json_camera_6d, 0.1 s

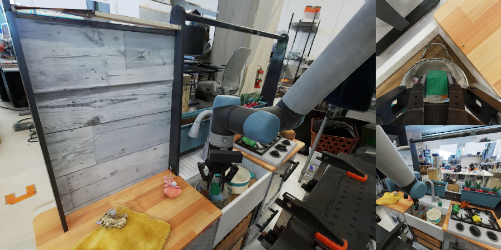R 91 207 612, -8 96 27, -100 -7 -6, 27. Camera 429, 9 -91 -40
{"arm": {"position": [0.091, 0.207, 0.612], "rotation": [0.035, 0.276, -0.961, -0.996, -0.068, -0.056], "gripper": 0.027}}

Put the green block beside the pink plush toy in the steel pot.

{"arm": {"position": [0.088, 0.219, 0.618], "rotation": [0.034, 0.277, -0.960, -0.996, -0.070, -0.055], "gripper": 0.000}}
